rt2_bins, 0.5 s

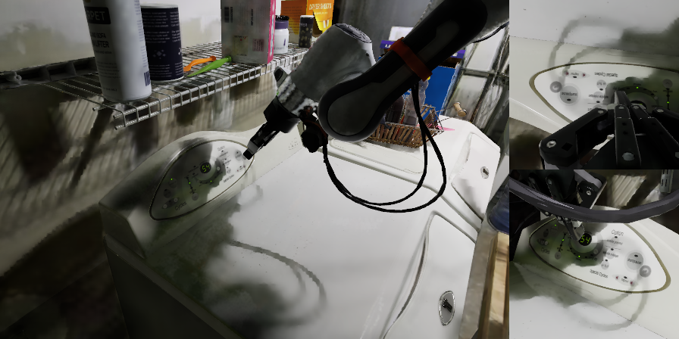R 671 132 139, 53 12 -84, -18 98 2, 0. Camera 278 675 498, 49 -71 -51, -80 -59 5

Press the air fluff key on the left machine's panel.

0 138 133 125 127 120 129 254
